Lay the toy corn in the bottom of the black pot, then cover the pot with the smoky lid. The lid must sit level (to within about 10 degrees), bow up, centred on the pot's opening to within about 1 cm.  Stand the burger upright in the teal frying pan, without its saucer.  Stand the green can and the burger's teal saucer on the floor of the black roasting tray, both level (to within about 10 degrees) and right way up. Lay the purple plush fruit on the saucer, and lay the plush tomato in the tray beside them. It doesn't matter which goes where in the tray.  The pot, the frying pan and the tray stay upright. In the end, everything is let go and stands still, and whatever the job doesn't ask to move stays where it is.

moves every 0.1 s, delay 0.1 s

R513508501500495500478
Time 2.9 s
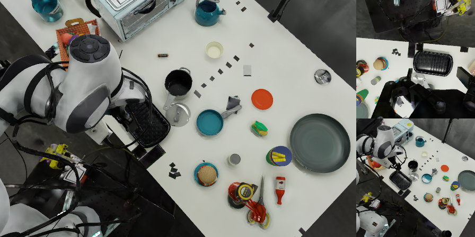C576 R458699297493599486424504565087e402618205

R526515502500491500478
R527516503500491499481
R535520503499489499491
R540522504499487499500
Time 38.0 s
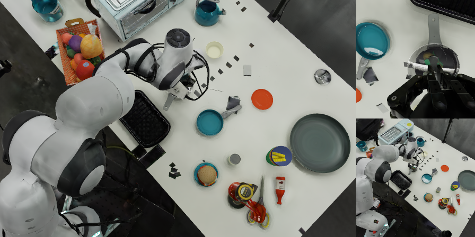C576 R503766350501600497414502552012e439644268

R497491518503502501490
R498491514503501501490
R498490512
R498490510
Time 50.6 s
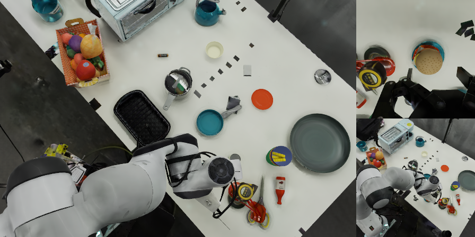C576 R529774261500600501421499561087e447629238

R504528499
R505523500
R506519500
R507516501
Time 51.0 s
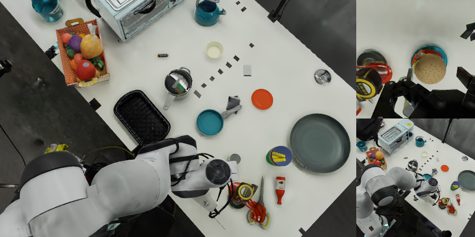C576 R528781261499600500421499561087e450632241

R507515501
R507515501
R508516501
R508515501
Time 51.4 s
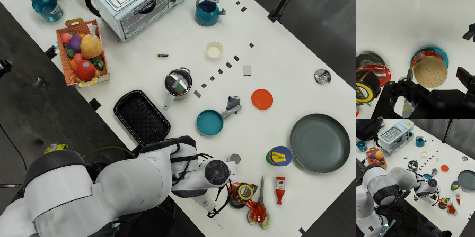C576 R528784261499600501421499561087e452633242

R508513501
R509510502
R509508502
R509507502
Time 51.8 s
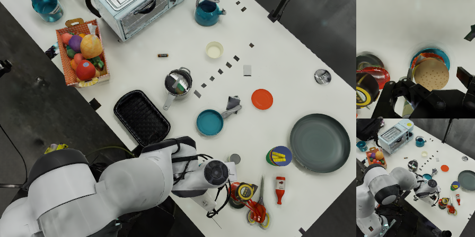C576 R528785260499600500421499561087e453635242

R508507502
R507507502
R505505501
R503503501
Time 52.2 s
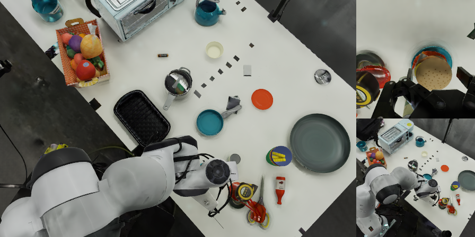C576 R529787261500600500421500561087e454636243

hold
hold
R499498500
R499498500
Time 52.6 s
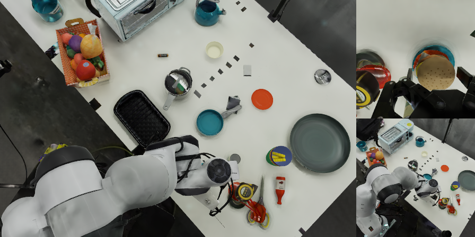C576 R530788261500600500420500561087e455637244

R499498500
R498498500
R499498500
R498498500
R498498500
R499498500
R498498500
R498498500
R498498500
R498499499
R498499499
R498500499
R498500499
R498500499
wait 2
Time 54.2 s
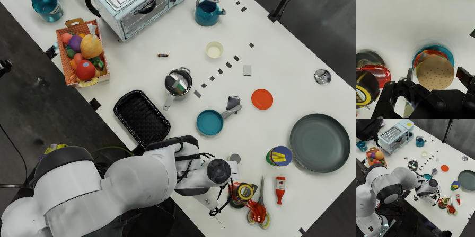C576 R530787261500600500420500561087e455636244

hold
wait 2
R500500500500500500460
R500500500500500500460
R500500500500500500460
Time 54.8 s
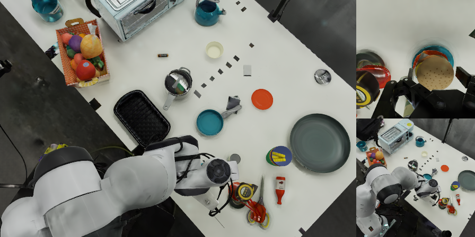C576 R530787261500600500421500561080e455636243

R500500500500500500460
R500500500500500500460
R500501499500500500460
R500501500500500500460
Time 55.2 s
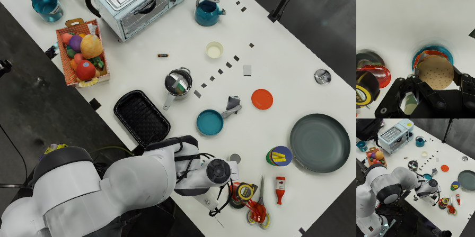C576 R530787261500600500421500561064e455636243

R500501500500500500460
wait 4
R501486505
R501472510
R503460529
R503452546
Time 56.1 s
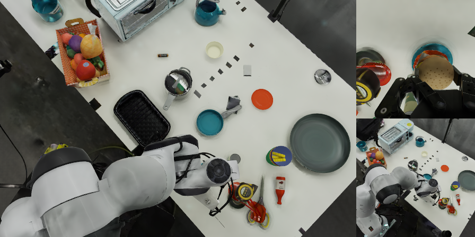C576 R530785262500600501420500560064e453635243

R503455553
R504463552
R505472546497501501490
R506483529496501501490
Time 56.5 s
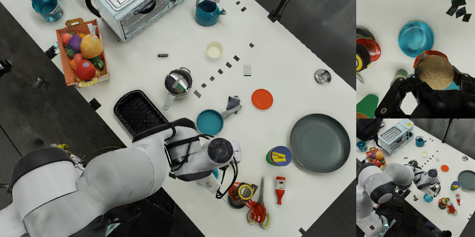C576 R530772279501600503420498560064e447631243

R508485528496501501490
R510485531496501501490
R511483538496501500490
R510488532496501500490
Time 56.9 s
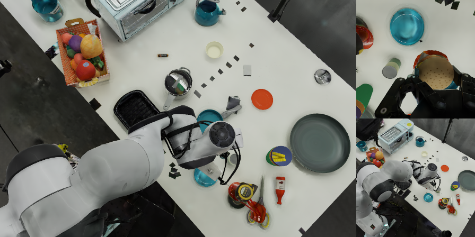C576 R531767288500600504420498560064e446631245

R511490535495501500490
R513492537495501501490
R515491542495501501490
R514494534495501500490
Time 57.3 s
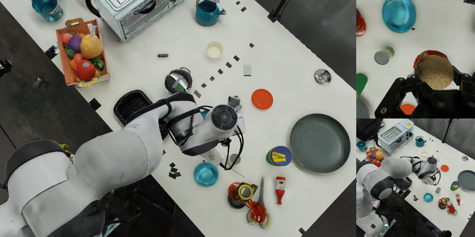C576 R532762301500600504420497560064e446633248

R514505535495501500490
R514516535495501500490
R514523538495501500490
R513535531495502500490
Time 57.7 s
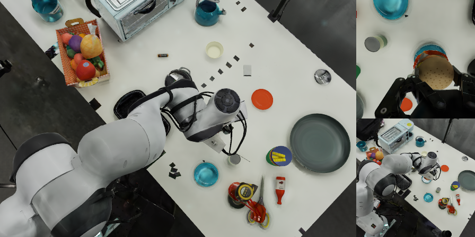C576 R534762310500600504420497559064e448636252

R511543522495502500490
R510545514496502500490
R511534510497502499490
R509528507
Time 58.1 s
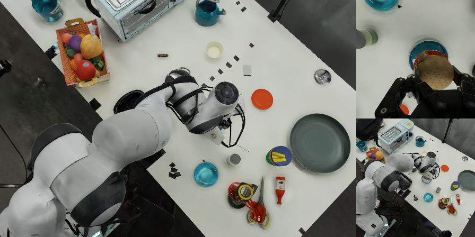C576 R534773314498600501420498559064e452643258

R507523506
R505520505
R505519505
R505516505
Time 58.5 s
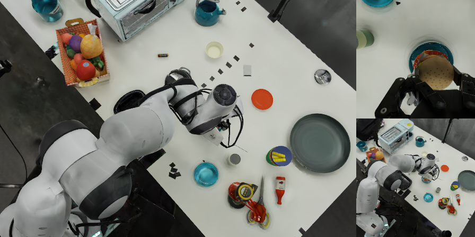C576 R534780314499600500420499559064e454647261

R504515504
R504513504
R504513504
R503513503
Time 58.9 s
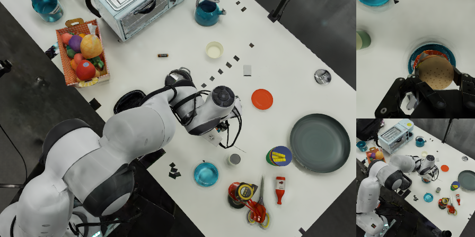C576 R534783314499600500420499560064e455648262

R503512503
R503510503
R504507503
R504505503
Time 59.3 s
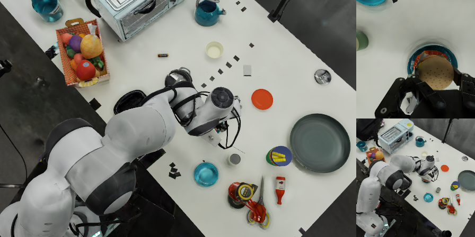C576 R534786314499600500420499560064e456649262

R504504504
R504503504
R504503504
R504503503
R503503503
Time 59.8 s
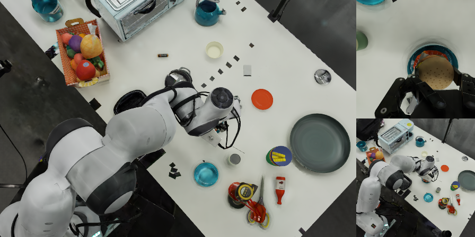C576 R534786314499600500420499560064e456650262

R503502503
R503501502
R502500501
hold
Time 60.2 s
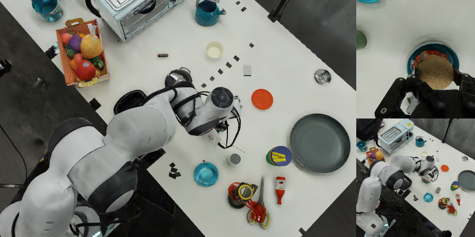C576 R535787315500600500421500561064e456651263

hold
hold
hold
R499500499499499500518
R499500499499499500518
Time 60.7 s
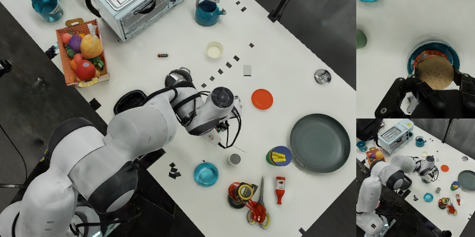C576 R535787315500600500421500561064e456651263

R499500499499499500518
R500500499499499500512
hold
hold
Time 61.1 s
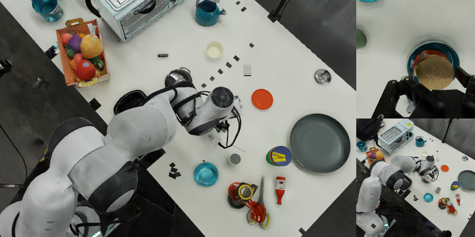C576 R535787315500600500421500561082e456651263

hold
hold
hold
hold
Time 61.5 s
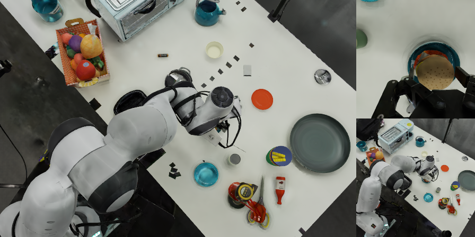C576 R535787315500600500420500560082e456651263

hold
hold
R499483499
R499467499
R496454491496502495500
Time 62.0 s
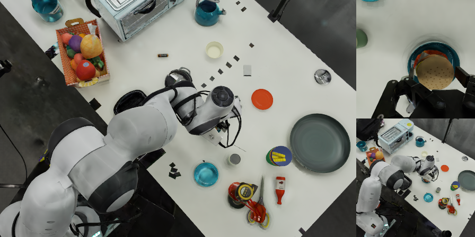C576 R535786315500600499420500560082e455649263

R492445482492503491500
R483455468488505486500
R473469458486506484500
R472484463490505488500
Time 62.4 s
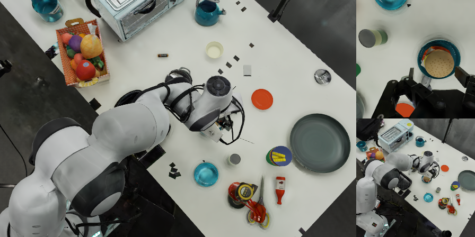C576 R537773310512598487423518561082e448644262

R472497462491504487500
R474504458490504486500
R479505465493503488500
R477507465493503487500
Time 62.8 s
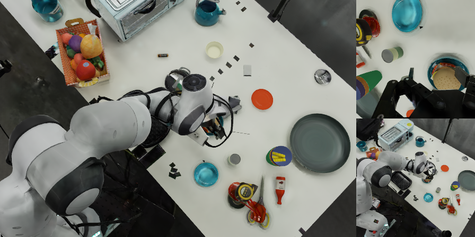C576 R532772300523594474428534560082e440640263

R476508463492504486500
R480506470494503489500
R478509469493503488500
R480511468492503488500
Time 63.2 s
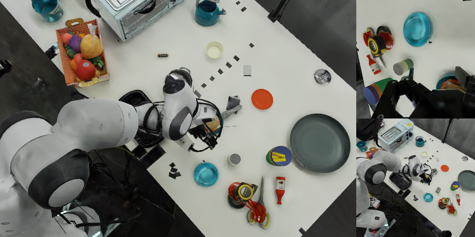C576 R528774290534586463436551558082e434639266

R483512470493503488500
R483513472494502490500
R485512476495502491500
R487510478495502492500
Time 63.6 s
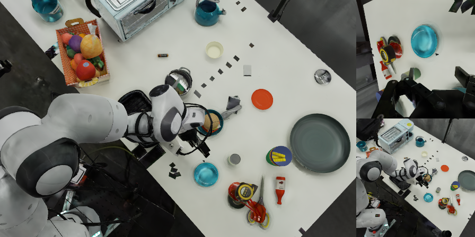C576 R524776282543577453445563554082e427641270

R488509481496501493500
R489508484497501495500
R490507485498501496500
R490506485498501497500
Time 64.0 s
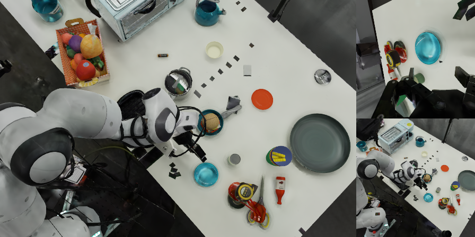C576 R522778278548571448450570551082e423644274

R490505485498501497500
R490505485498501497500
R489505486498501498500
R490504489
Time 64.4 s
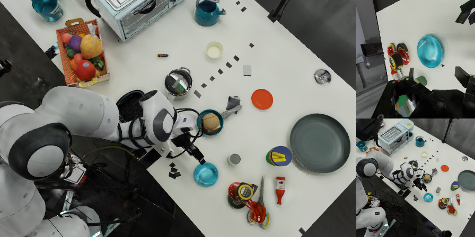C576 R522779275550568446453574549082e421646276

R491503491
R492502492
R492501492
R492501493
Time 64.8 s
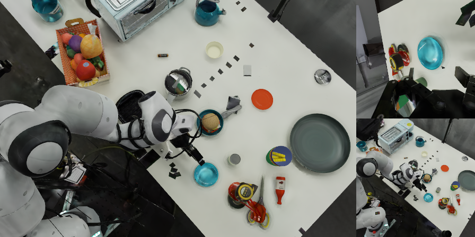C576 R521779274551566445454575548082e420647277

R492501494
R494501497
R496501499
R498501501
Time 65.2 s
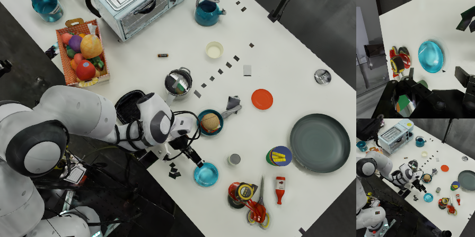C576 R520780272551566444455575548082e419646277

hold
hold
hold
hold
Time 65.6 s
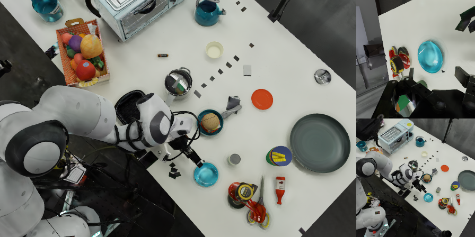C576 R520780273551566445455575548082e419646277

hold
hold
hold
hold
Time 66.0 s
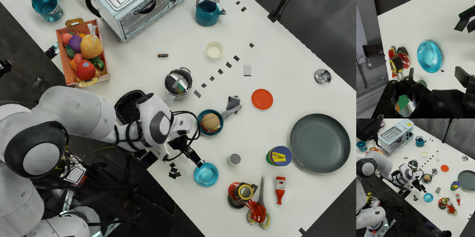C576 R519780273550567445454574549082e419646277

hold
R503511497500500500460
R505522495500500500460
R506531494500500500460
R506535495499500499460
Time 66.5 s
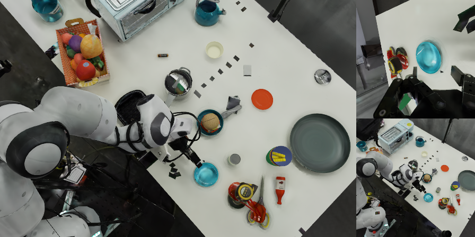C576 R519782272550568446454573550065e420646277

R506530497499500498460
R506526501498500498468
R507522504498500498477
R507517505499500498486
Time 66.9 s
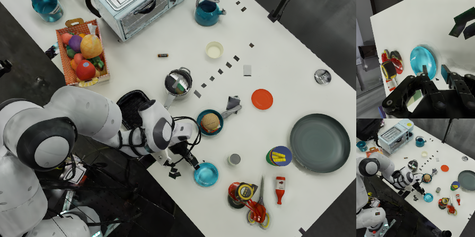C576 R519789270549569446453573550029e422651280

R508513504499500498495
R508510503
R508508502
R508508501
